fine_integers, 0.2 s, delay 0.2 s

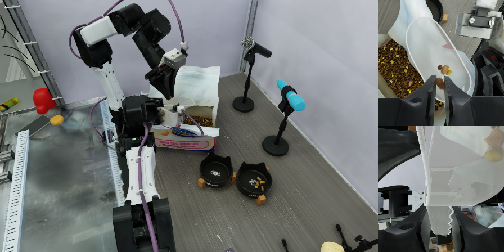R 86 113 312, 47 86 -19, 4 -23 -97, 26. L 164 67 352, 33 -61 -72, -87 -49 2, 9. Camera 8 -529 843, 24 65 -72, 94 -34 0
8581,11307,31174,-17535,3151,-4682,2597,16370,6746,35207,22488,-13074,8863,855

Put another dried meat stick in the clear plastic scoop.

8585,11301,31179,-17527,3155,-4687,0,16940,5159,33654,22493,-12481,9615,0
